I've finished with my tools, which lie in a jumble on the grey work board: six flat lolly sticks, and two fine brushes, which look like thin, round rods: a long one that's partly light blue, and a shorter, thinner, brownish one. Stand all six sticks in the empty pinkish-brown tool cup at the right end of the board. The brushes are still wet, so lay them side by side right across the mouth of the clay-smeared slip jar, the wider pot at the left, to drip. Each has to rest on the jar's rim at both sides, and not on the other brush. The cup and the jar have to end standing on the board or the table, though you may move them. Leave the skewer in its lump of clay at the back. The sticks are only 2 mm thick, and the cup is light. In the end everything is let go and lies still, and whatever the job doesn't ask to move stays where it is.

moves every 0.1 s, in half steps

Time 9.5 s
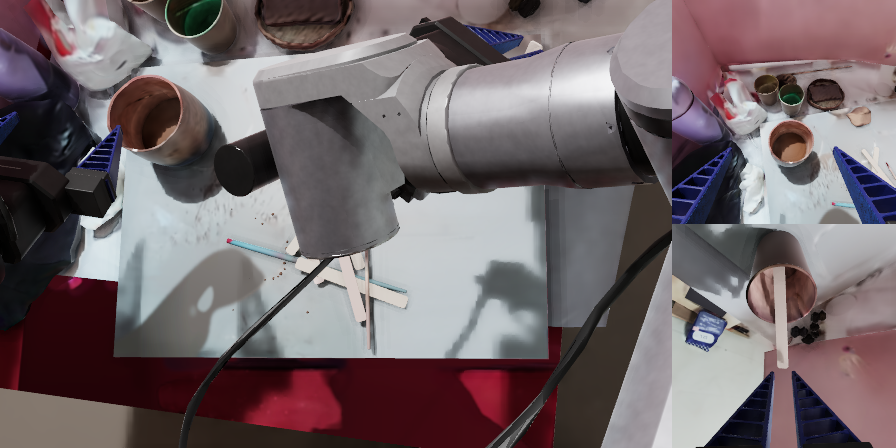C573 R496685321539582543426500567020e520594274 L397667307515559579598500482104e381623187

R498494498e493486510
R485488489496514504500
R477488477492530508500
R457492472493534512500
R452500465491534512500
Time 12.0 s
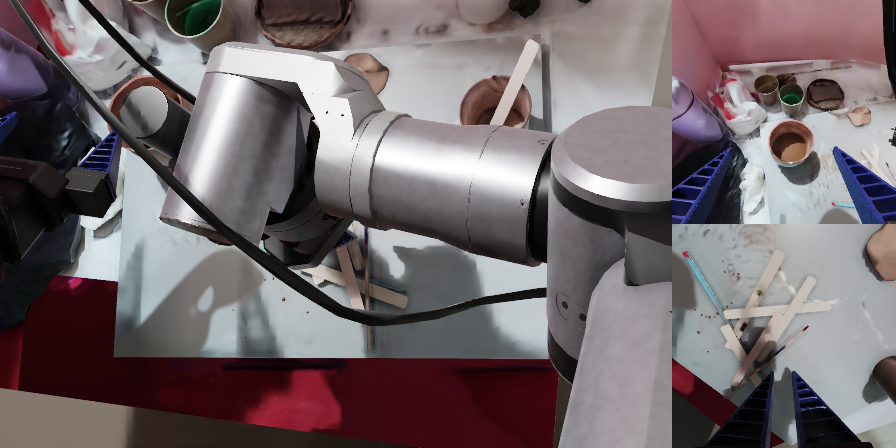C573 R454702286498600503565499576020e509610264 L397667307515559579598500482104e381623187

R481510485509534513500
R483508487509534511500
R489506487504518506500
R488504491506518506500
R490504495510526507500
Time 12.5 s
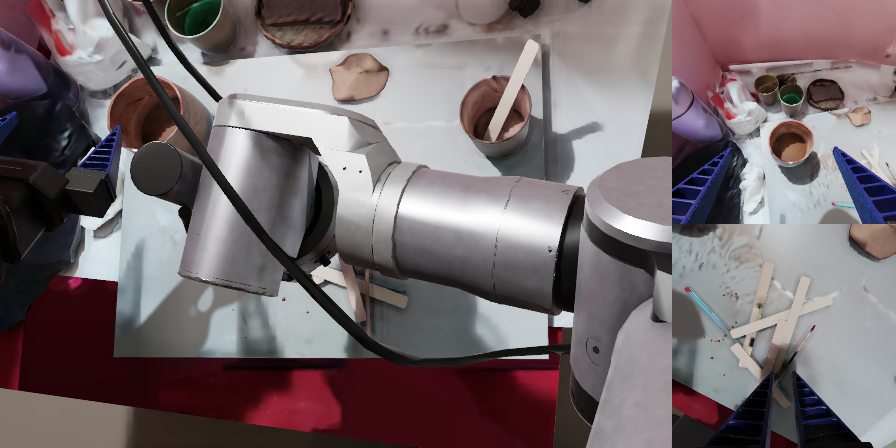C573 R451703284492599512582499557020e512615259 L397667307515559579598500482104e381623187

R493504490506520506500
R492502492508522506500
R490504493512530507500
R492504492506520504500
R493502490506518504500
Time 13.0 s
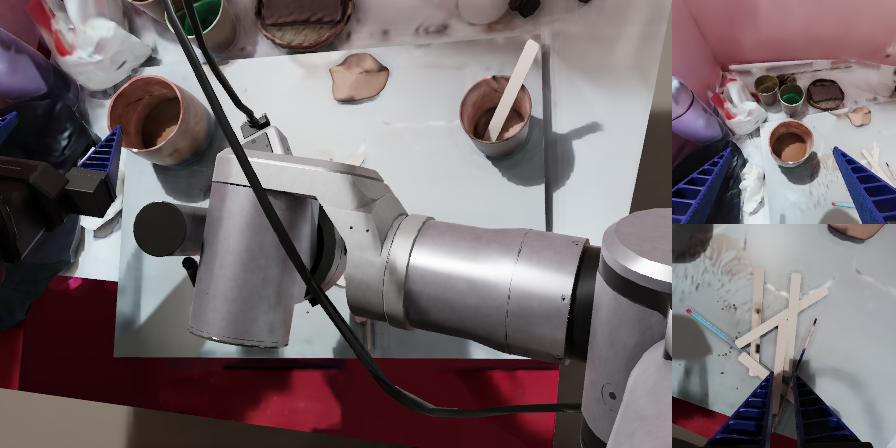C573 R449704283491597522592500539020e514619254 L397667307515559579598500482104e381623187

R494502496512530505500
R494502492506518502500
R496502492
hold
hold
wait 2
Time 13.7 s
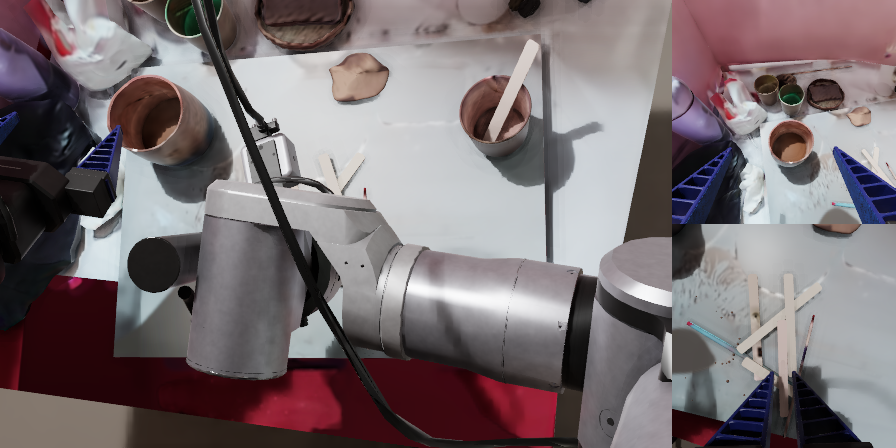C573 R448705282492596526596500529020e514620251 L397667307515559579598500482104e379623187

R522494505502492500519 L512502493496516502460
R542490508504484500519 L523506483490532503460
R558482509504480502511 L529510480490534503460
R558472505504476504500 L531512480492530504460e431482524
R554472507504480502500 L529516480494524504460e447486521
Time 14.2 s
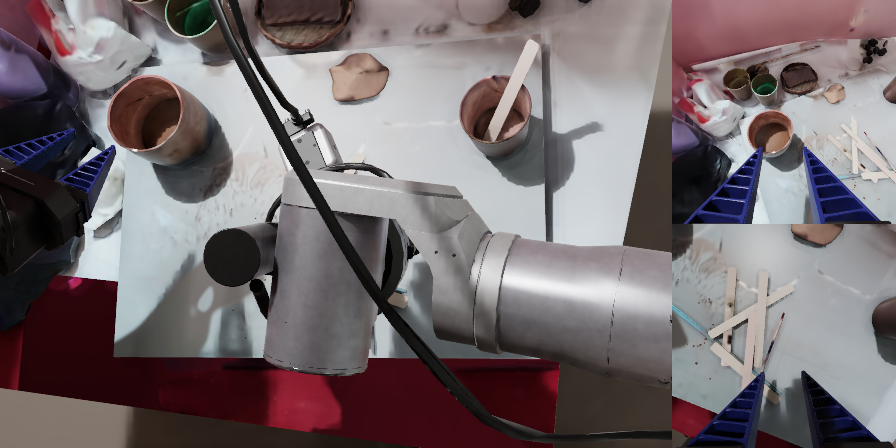C573 R461701284487595527590500544039e528615251 L403669302532565569591500459034e365620191

R550470507504480502500 L529516480494524504477
R556466509504476504500 L533520476492526504492
R559466511506478504500 L531520478492524506500
R557464511506476504500e569454484 L531522478494524506500
R556462507504474504500 L531520478494526506500
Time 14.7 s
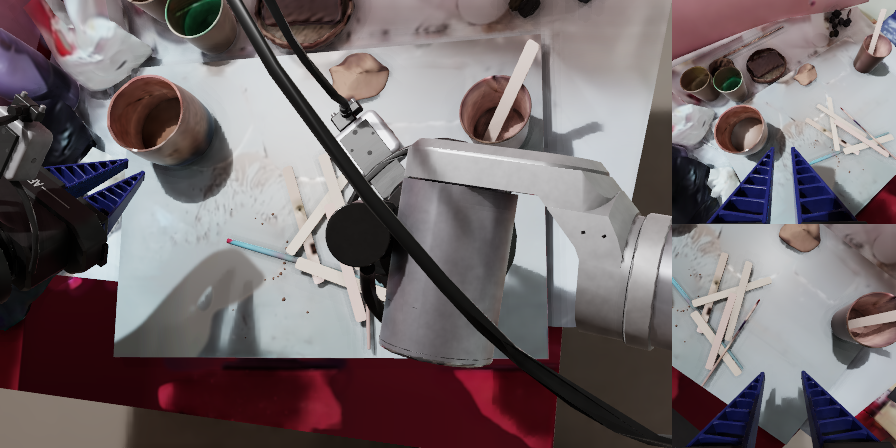C573 R476692286478594527578500563039e546604249 L411674296543570557579500439019e356618198

R556462509504478504500 L529522478494526506500
R556462509504476504500 L529520480494526506500
R557460511506476504500 L527522477494526506500
R555460513506478504500 L527520481494524506500
R553460511504476504500 L531524478494528508500
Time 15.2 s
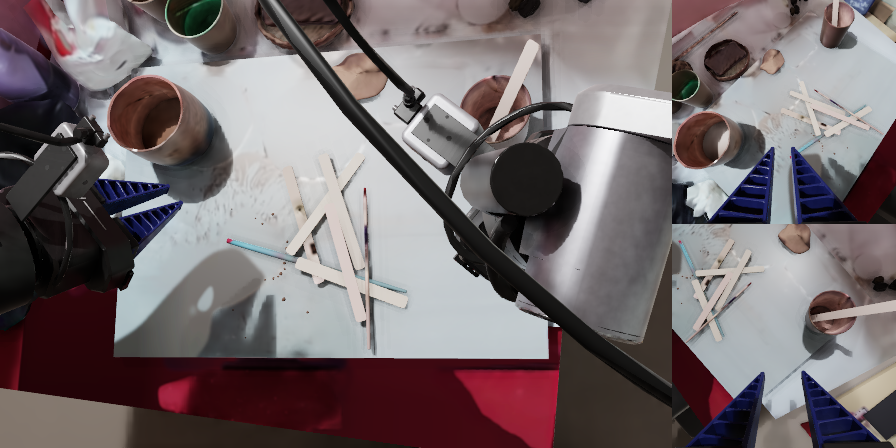C573 R490683288469592524562500579039e560587245 L419679290551576541563500422019e352617206

R555460511504472504500 L535526474493536510500
R538476508502484502500 L521518481496522506500
R528482508502488500500 L521518485496522506500
R524480501502482504500 L531526476495534510500
R522486505502490502500e511482487 L535526476495538512500
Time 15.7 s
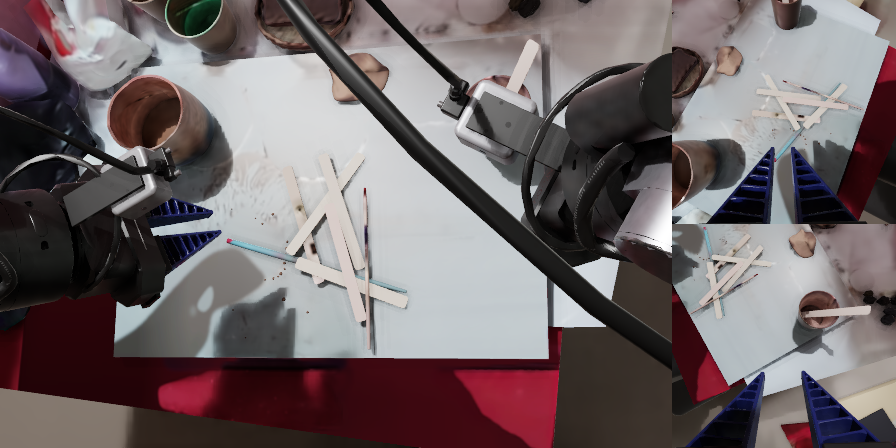C573 R499676289463591520547500588039e566574243 L427685285554581523539500408019e351618218

R510496505 L533526474495538512500
L533524476497538512500
L533524476497538512500
L531522476497538512500
L531522478497538512500
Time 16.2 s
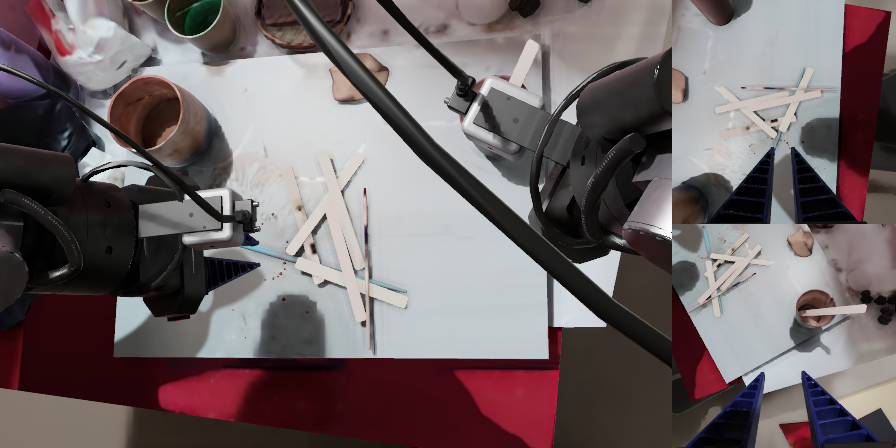C573 R500676290463591520547500588039e566574242 L434691278549587503505500400019e356620232

L531520480499538512500
L529520480501538512500
L525520479501538512500
L525520481501538512500
L523518483503536512500
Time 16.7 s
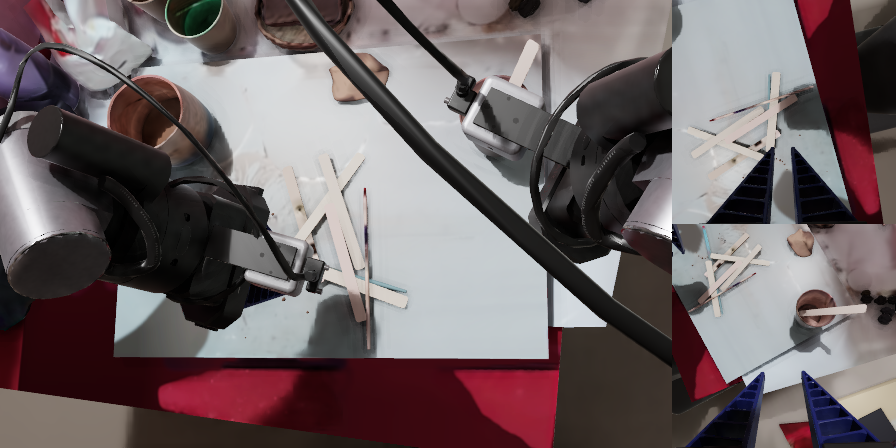C573 R500676290463591520547500588039e566574242 L441696273537592488470500404019e365621244

L523516483505538512500e529488556
L521516483505538512500e529482562
L519516487505538512500
L519514485505538510500
L519512487507538510500
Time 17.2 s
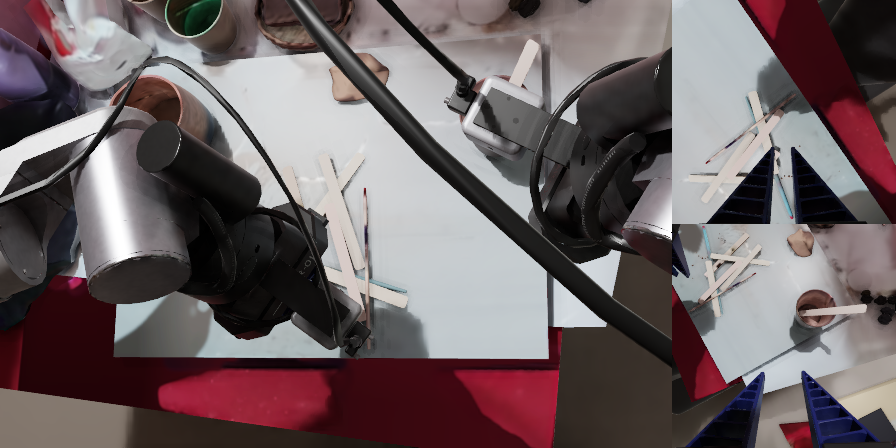C573 R500676290463591520547500588039e566574242 L447700268523596483440500420019e374619255

L517512487509538511500e535478550
L517512487510538509500e535470554
L510510493510540509500
L513510491510538509500
L513508491510538509500
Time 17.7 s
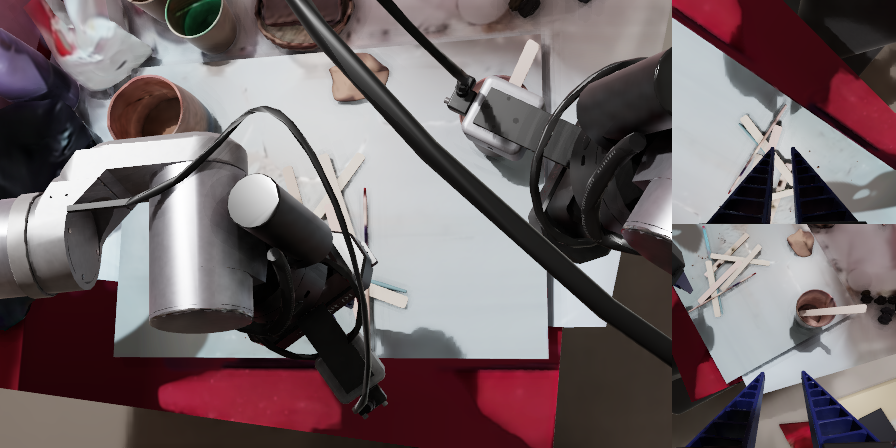C573 R500676290463591520547500588039e566574242 L451703265510598485416500446019e383614264

L511508491510538507500e540474536
L506504496508522504500e526468537
L502504500508522504500
L506504496508528502500
L508504496508522502500
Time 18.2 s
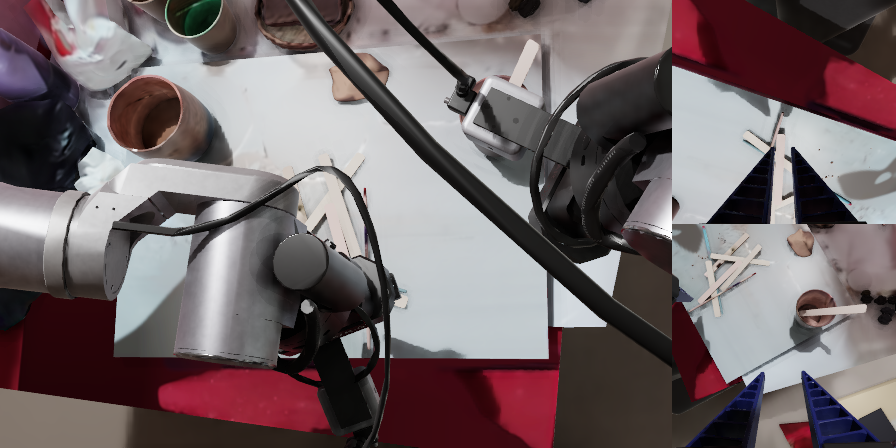C573 R500676290463591520547500588039e566574242 L453704264504600491405500467019e391609270

L506502498508526502500e533468528
L506504494510534503500e544456534
L504502500514538503500
L504502496514540503500
L504500498508524500500e529474516
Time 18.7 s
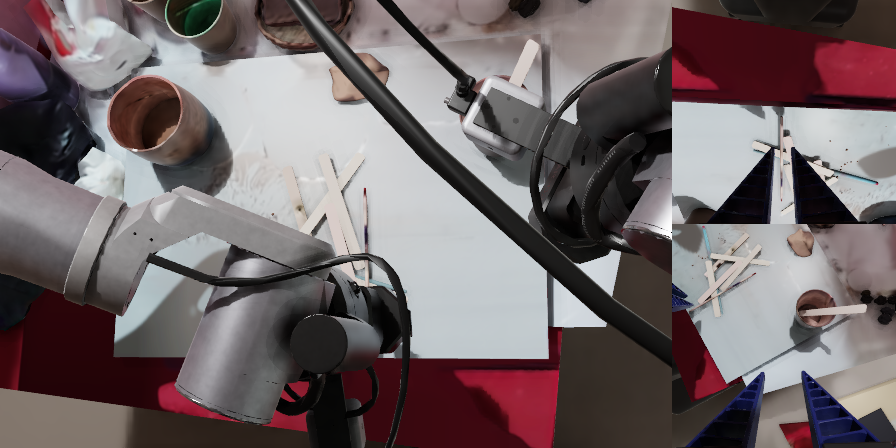C573 R500676290463591520547500588039e566574242 L454705263500600499400500496019e399602276

L502500500502508500500e514484509
hold
hold
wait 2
L500516496
L500532494
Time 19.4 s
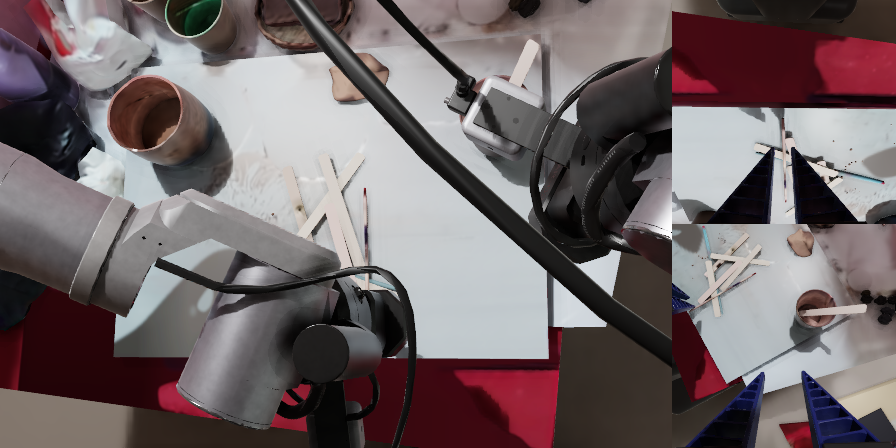C573 R500676290463591520547500588039e566574242 L455707263500600500400500498019e401601276

L498538494
L498534498e518506493
L498524500e516502497
L498516504
L500510502
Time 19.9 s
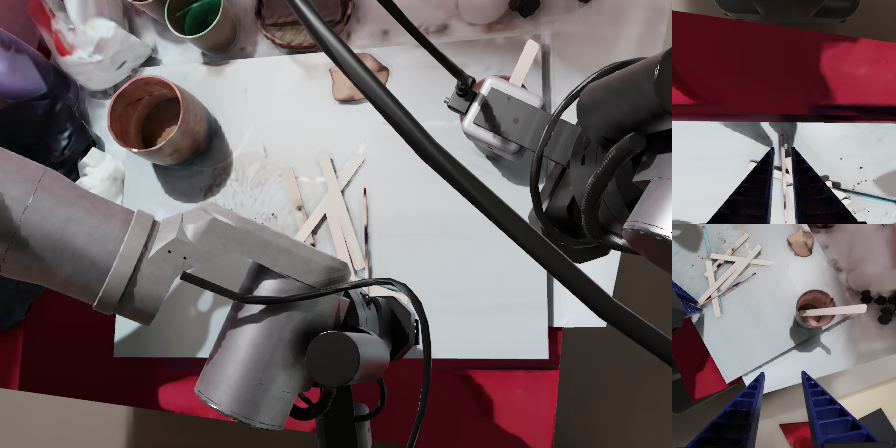C573 R500676290463591520547500588039e566574242 L455713262500600500400500498019e404603274

L500506498
L500504498500500500482
L500502498500500500482
L500500500500500500494
hold
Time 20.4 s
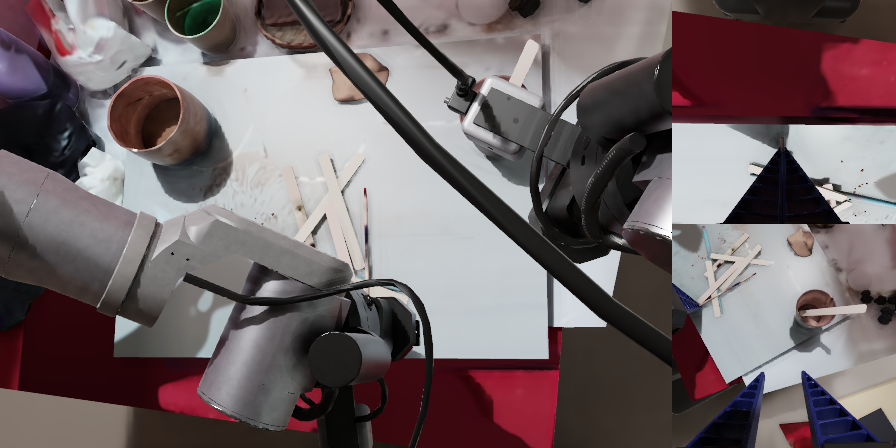C573 R500676290463591520547500588039e566574242 L455714262500600500400500498002e404603274

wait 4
L500490500
L500478500
L498468508502482500499
L493464514502466500499
L485458527502462500499
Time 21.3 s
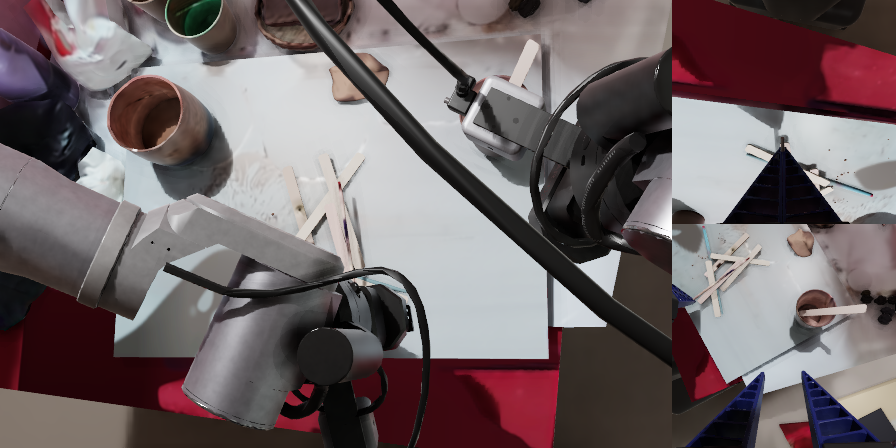C573 R500676290463591520547500588039e566574242 L453707264500600501402500482002e401601276

L478454539502462500499
L473454549502462500499
L473456551502462500499
L469462556504462500499
L469466556502462500499
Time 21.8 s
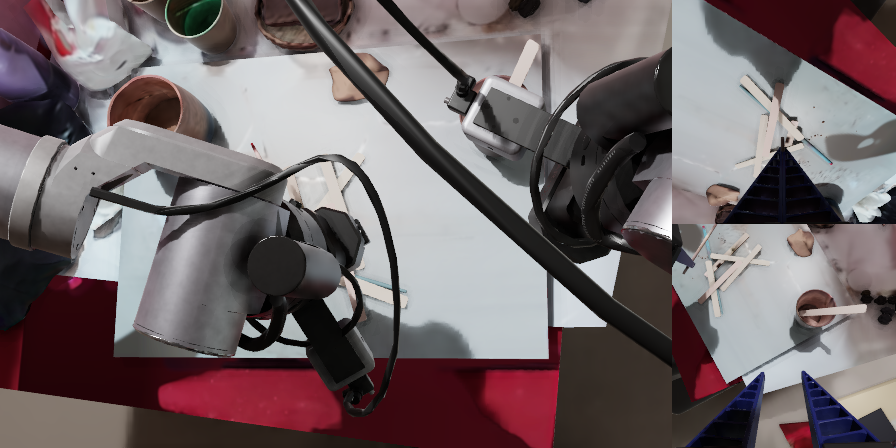C573 R500676290463591520547500588039e566574242 L445697277498600502414500449002e392595280

L480478535500476500499
L482480537502478500499
L471478547502468502499
L478484541502476502499
L478486541502476500499
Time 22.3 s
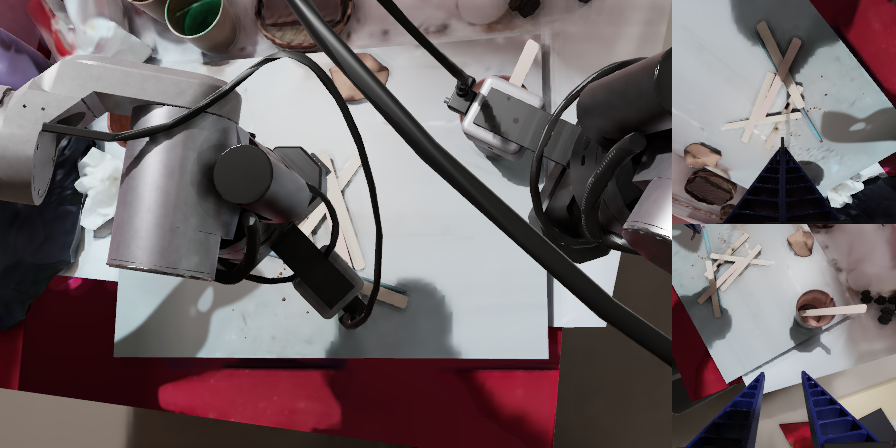C573 R500676290463591520547500588039e566574242 L440692286497600503428500431002e386591282

L469482550502466500499
L476486541502476502499
L478488541502476502499
L469486552502466502499e482500497
L474490543502476502499e484502495
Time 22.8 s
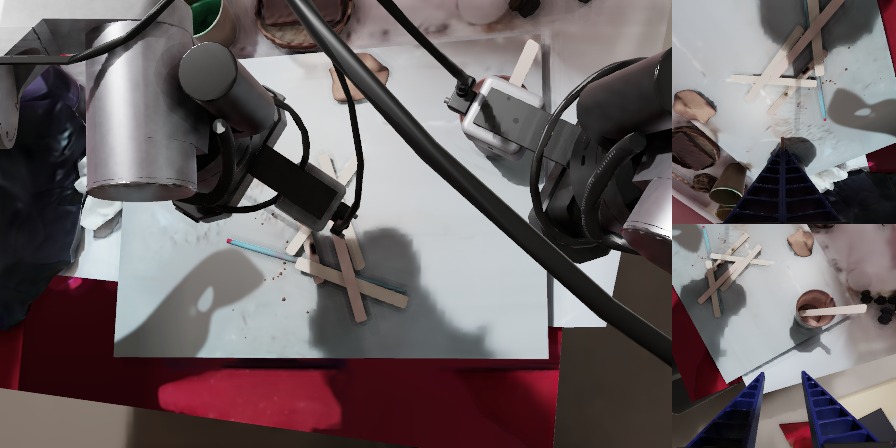C573 R500676290463591520547500588039e566574242 L433689298494600504448500415002e382589282

L476494537500474500499
L469494548500466500499
L474494543502476502499
L480496533500478502499
L482496533500474502499
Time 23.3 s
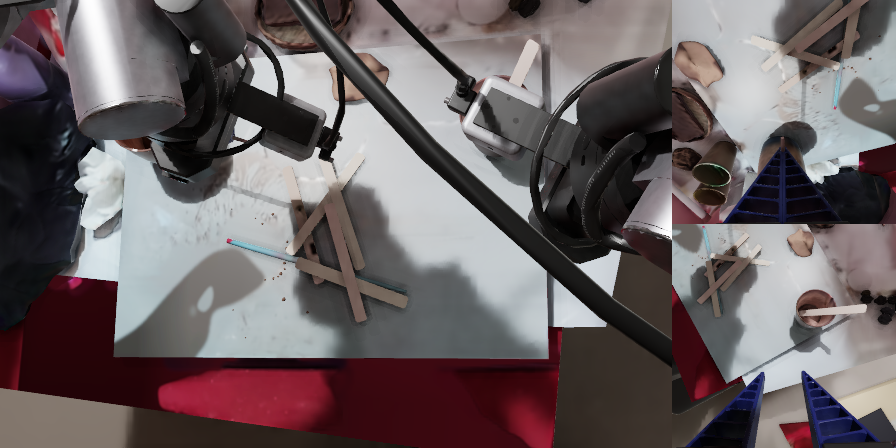C573 R500676290463591520547500588039e566574242 L426688307493600502469499405002e381589282

L480496537502474502499
L486496527502476500499
L489496523500478500499
L489498517500480500499
L491498516500484502499
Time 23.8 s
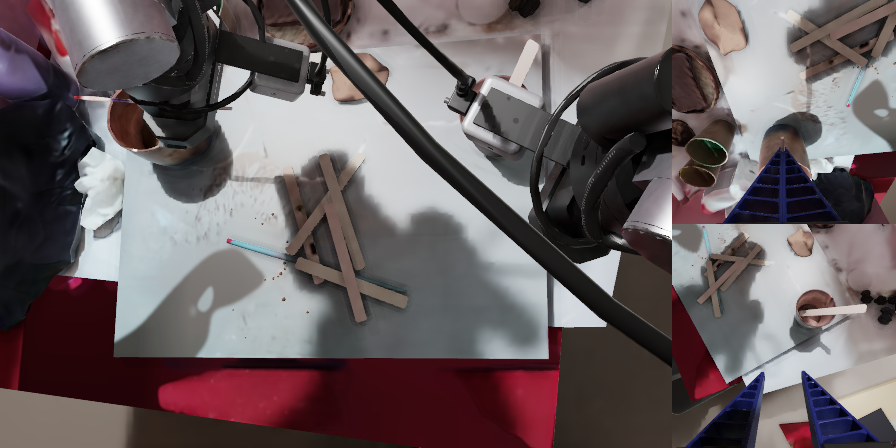C573 R500676290463591520547500588039e566574242 L423687313491600501488500401002e381589282

L495498510500490502499
L497496510500486500499
L495496512500482500499
L495496512500480500499
L495496510500480502499
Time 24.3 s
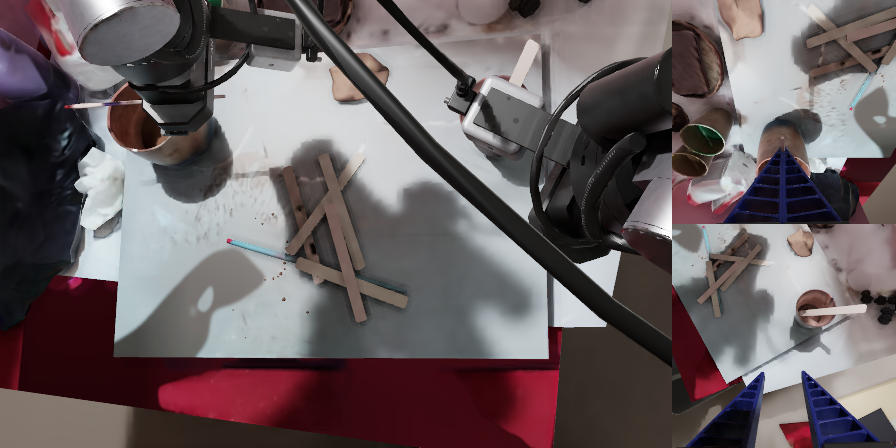C573 R500676290463591520547500588039e566574242 L421687316490600499502500400002e383589282

L498496508500488502499
L502498504
Le496506496
hold
hold
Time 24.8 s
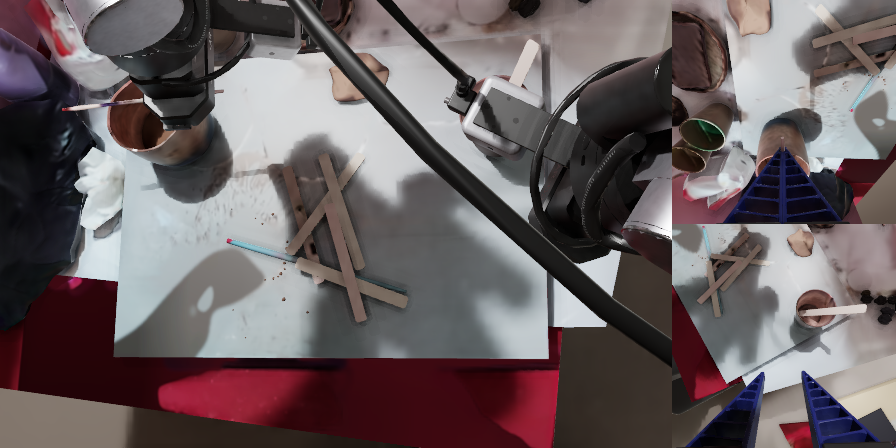C573 R500676290463591520547500588039e566574242 L421686316490599499506500400002e384590282

hold
hold
L483516513
L467532524
L471538518
L486536507
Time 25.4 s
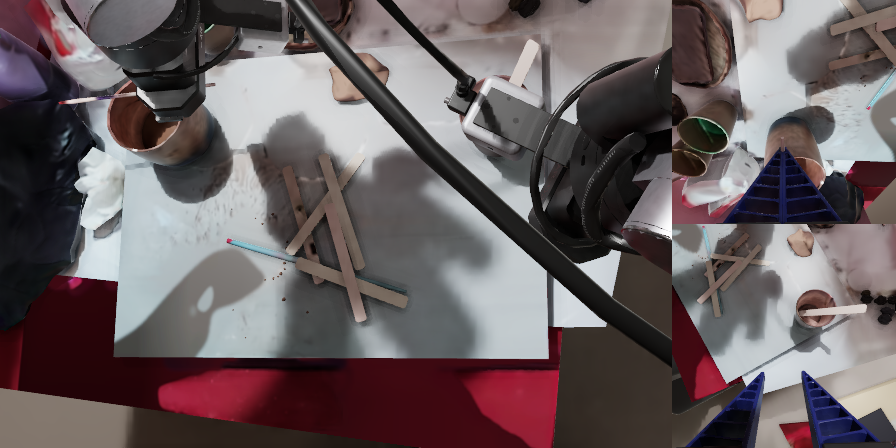C573 R500676290463591520547500588039e566575242 L417692320490600499506500400002e384592281

L496526500
L494518500
R478508497500502500481 L498508500500500500514
R454516494500504498481 L498504500500500500512
R437524489500506500489 L498502498500500500509
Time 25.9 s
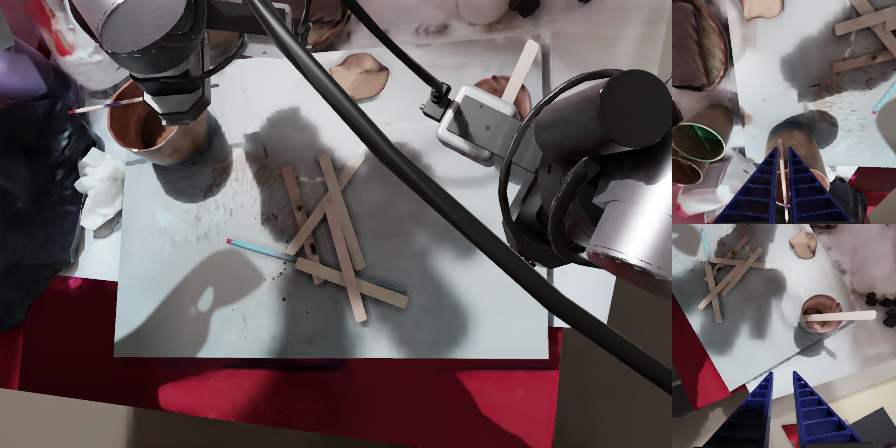C573 R494679289464591521549500587021e564580244 L417695320490600499506500400013e386594280

R434528490500510500500 L498498500
R455522490498506500500
R454524492498508500500 L498486500
R450534495498516496500 L498474500
R460524492498510500500 L500478502
